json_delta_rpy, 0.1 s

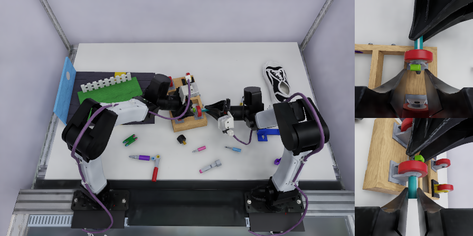R 342 -87 72, 10 97 -23, 54 14 83, 14. L 336 -20 84, 22 -86 -46, -96 -26 3, 28. Camera -181 12 955, 48 2 -88, 1 -100 -2

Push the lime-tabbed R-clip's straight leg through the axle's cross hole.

{"right": {"grip": 0.00}, "left": {"position": {"x": 0.1, "y": 1.8, "z": 3.4}, "rotation": {"roll": -0.1, "pitch": -0.2, "yaw": 0.1}, "grip": 0.32}}
